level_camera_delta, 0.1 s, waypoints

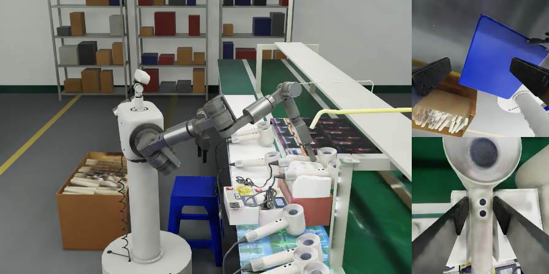R 448 723 1737, 43 90 -8, -1 -9 -100, 37. L -24 1141 2721, 1 100 2, 33 1 -94, 94. Base. Camera 947, 0 34 94, 100 0 0

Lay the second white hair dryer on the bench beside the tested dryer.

R500498500500500500463 L500500500500500500500 B500500500
